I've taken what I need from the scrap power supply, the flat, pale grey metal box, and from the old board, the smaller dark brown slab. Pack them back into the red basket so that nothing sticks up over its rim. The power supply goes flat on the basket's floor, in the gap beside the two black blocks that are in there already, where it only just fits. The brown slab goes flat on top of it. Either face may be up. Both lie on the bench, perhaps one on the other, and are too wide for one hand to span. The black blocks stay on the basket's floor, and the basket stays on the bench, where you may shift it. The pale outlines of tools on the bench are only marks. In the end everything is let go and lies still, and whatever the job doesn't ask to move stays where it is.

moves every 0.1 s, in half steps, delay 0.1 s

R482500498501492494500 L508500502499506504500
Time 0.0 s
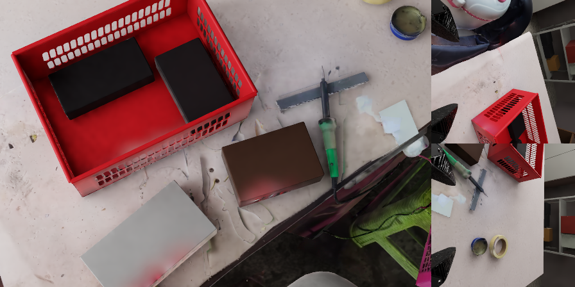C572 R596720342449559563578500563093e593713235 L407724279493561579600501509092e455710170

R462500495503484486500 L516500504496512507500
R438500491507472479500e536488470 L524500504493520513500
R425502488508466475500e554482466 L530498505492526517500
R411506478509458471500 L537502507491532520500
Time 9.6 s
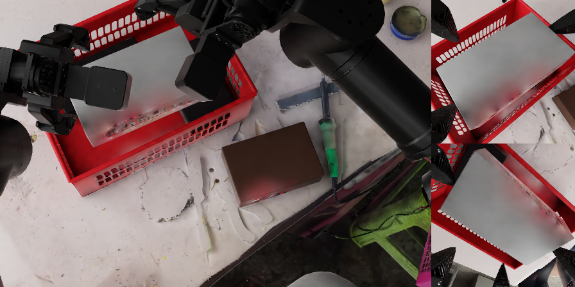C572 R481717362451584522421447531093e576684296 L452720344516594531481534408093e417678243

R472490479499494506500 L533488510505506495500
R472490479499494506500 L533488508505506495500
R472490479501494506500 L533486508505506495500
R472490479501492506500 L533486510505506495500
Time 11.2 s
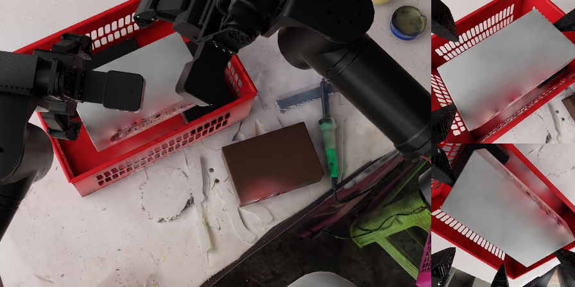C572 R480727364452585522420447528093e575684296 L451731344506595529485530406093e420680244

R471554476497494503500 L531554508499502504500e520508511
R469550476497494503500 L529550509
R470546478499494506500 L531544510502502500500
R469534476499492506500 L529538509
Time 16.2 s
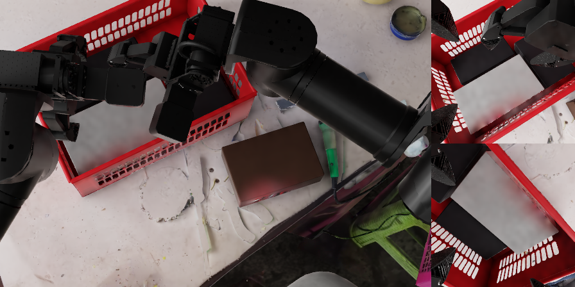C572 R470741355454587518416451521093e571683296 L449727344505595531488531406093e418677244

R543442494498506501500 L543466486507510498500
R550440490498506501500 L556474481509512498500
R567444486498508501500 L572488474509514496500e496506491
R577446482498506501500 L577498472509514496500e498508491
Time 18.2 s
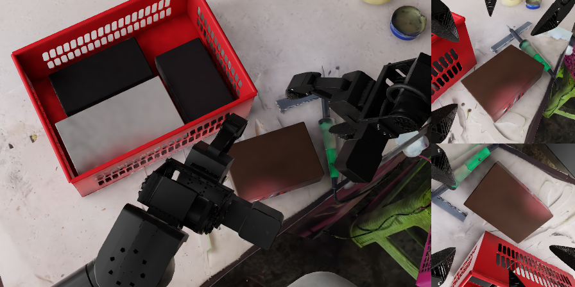C572 R537746341455587520424451543093e627680269 L507745325529582549459557429093e427695234

L498504500
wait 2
R500512500 L504514501
R497522497 L508524502
R489536493 L516536502
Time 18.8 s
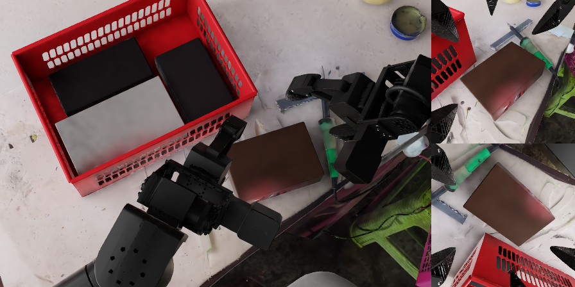C572 R537748341456587521424451543093e627682269 L507748325529582549459557429093e428695234

R485544492 L519540505
R483538492 L520538503
R483528494 L520530503
R481516493 L522516503
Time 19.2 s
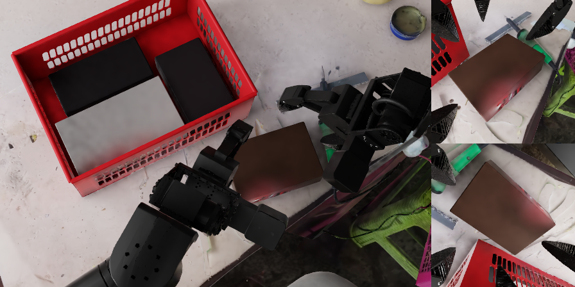C572 R534756339456587520424451543093e624685268 L510755326529582549459557428093e431697234

R481506493 L521506505
R482500491 L519498505502502499500
R482498489500498502500 L517494504
R484498488 L516492502
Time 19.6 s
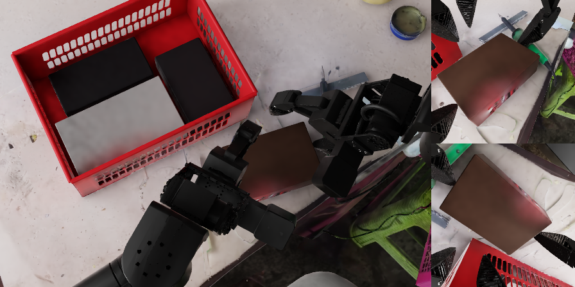C572 R531757338456587521424452543093e623687268 L513756327529582549459557429093e433698235

R481496485497496503500 L520490501502504499500
R481492487497496503500 L520486503
R482488489499496506500 L518482502
R482478489499496506500 L518470502
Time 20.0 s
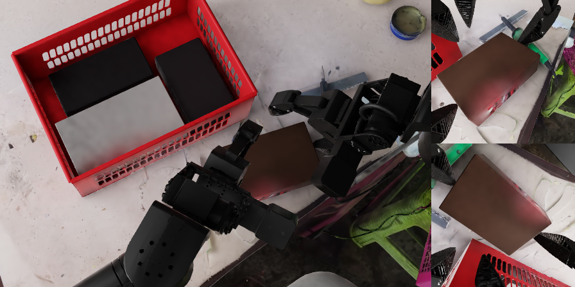C572 R531757338456588520423452543093e623687269 L513756327528583549458556429093e433698235

R482468489 L518460502
R482464489 L515456506503502495500
R482466491 L515458506503502495500
R482476489 L515468506
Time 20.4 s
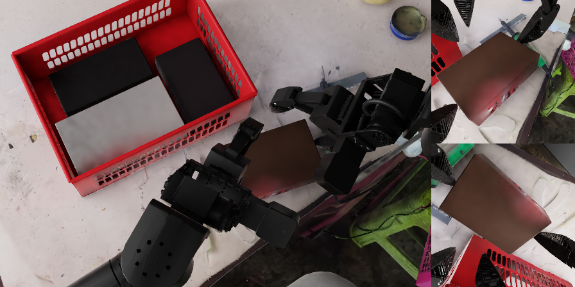C572 R531752338456588520423452543093e623686269 L513751327529583548458556428093e433697236

R484486490 L515478506
R482492489 L516484504
R482494489 L516484504
R482494487 L516484504
R482494487 L516486504
R482494489 L516486504
R482494489 L516484504
R481482487499498506500 L518472502
R477470484499496506500 L520458503505502497500
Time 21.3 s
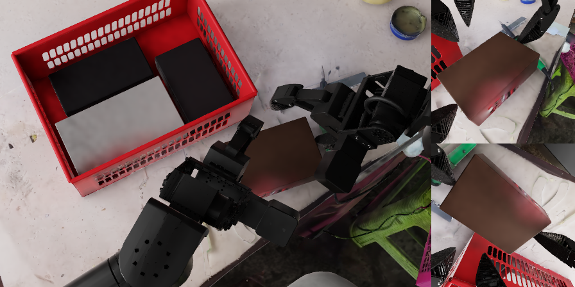C572 R531750338456588520424452543093e624685269 L513750326529583548459556428093e432696237

R479446485499496506500 L519436507505502495500
R481428487498496508500 L517418506505502495500
R480412489500494508500 L514402510507500496500
R482408489498494508500 L517396508507500496500
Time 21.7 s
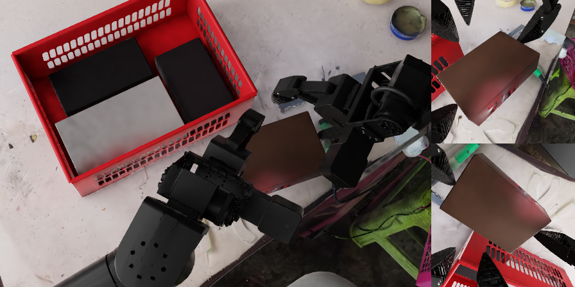C572 R531738338455587519424451543093e625682270 L513739326528583548459556428093e431694239

R482408491498494508500 L514396510505500495500
R481412495501496506500 L512398509505502495500
R463426501501494506500 L497416514505500495500
R448440504501492506500e459520531 L482430516505498495500
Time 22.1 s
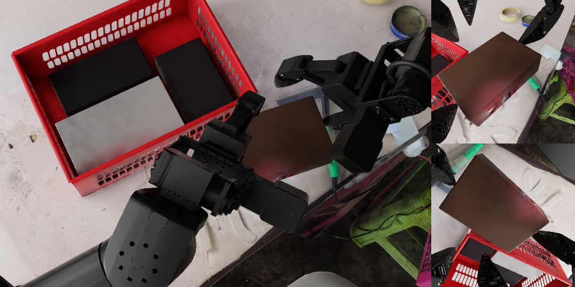C572 R529722338454587518424451542093e624680274 L511722327528583549461556427093e429690242

R424464508501492506500e440534537 L458456521505498497500
R408482513501492506500 L444474525504498499500
R396492514499490506500 L431482530504494499500
R389492516499490506500 L424484533504492501500
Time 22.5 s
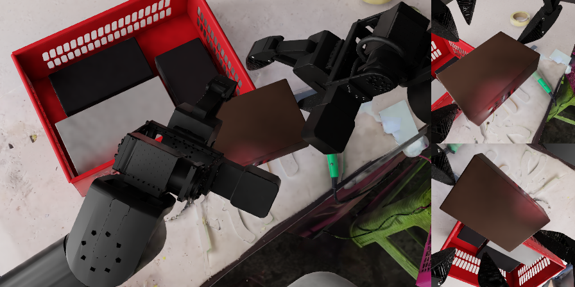C572 R515719343452586517423450539093e611684282 L498719331526583549463556426093e423687241

R383492516499488506500 L417486535503490503500
R378490517499488506500 L412486538503490503500e475490484
R376490517498488508500 L412486538503490503500e479490487
R377490513498488508500 L415488537501488504500
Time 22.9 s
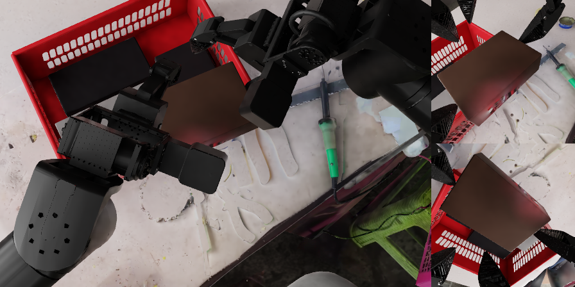C572 R495718350450586514422449536093e593685292 L478719337518584550467554422093e417683237

R384490513499488506500 L424488535503490505500
R390488512499488506500 L430488532503492505500
R404488507498490508500 L443488529503494503500
R413488503500492508500 L454486528501494502500
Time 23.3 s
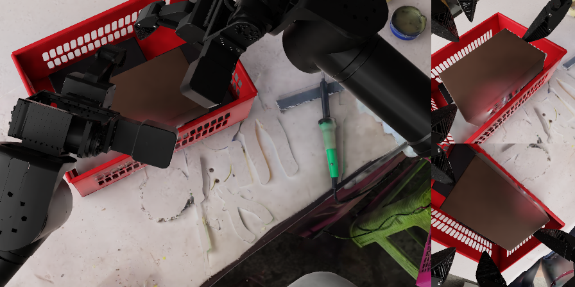C572 R477718355449585511421448533093e577681298 L460719342510586550471551419093e413680235

R433488498501492506500 L474486522
R449488491499492506500 L490486516504500499500
R464490487499494506500 L505488512
R473490483499494506500 L514488510
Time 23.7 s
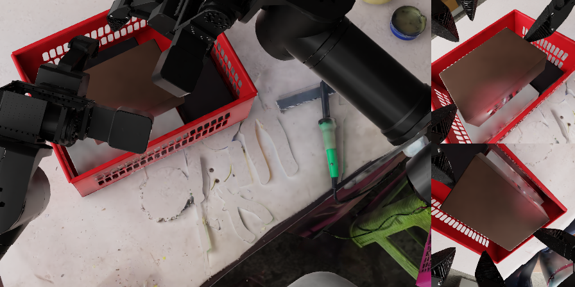C572 R470718358448585510421447532093e570678300 L453719344507586550473550417093e412679235

R476490482499494504500 L517488508
R478490482499496504500 L517488508
R478490482499496506500 L518488509
R478490482499494506500 L519488507
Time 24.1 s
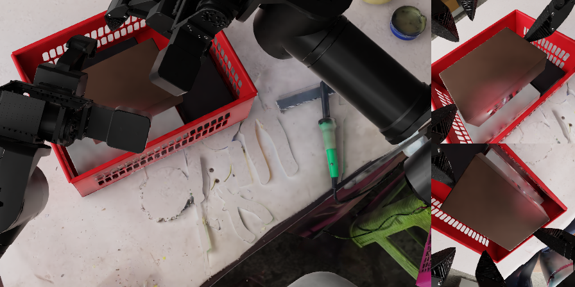C572 R470718358448585510421448532093e570678300 L453719344507586550473550417093e412678235

R478490482499494506500 L519488507
R478490482499496506500 L519488507
R478490482499496506500 L519488507
R478490482499496506500 L519488507
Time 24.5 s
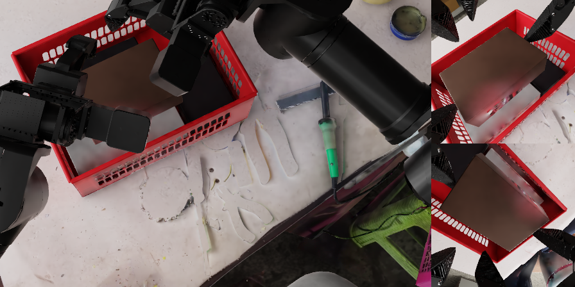C572 R470718358448585510421448531093e570678300 L453719344506586550473550417093e412678235

R477500484499496506500 L518500509502504499500
R475510484499496506500 L518510511
R478532482499496504500 L518530509502502500500
R480546483499494504500 L521546507501500502500
